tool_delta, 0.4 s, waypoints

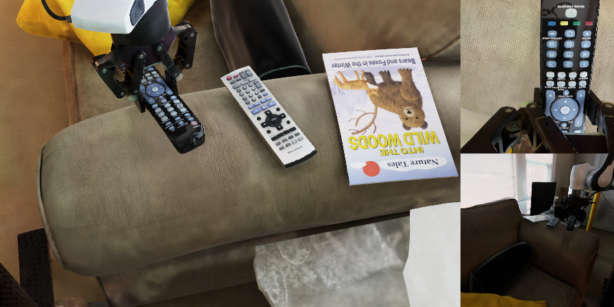R -104 537 485, 5 100 -6, 85 -1 52, 48. Camera 748, 0 81 58, 100 0 0

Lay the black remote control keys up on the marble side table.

R495487476503498497460
